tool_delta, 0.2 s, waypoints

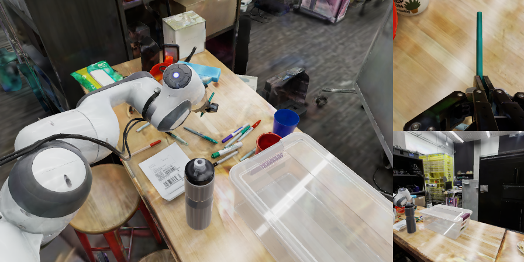R 24 700 757, 20 81 54, 94 -1 -34, 6. Camera 772, 0 73 68, 100 0 0

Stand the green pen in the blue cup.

R495506491500499502494
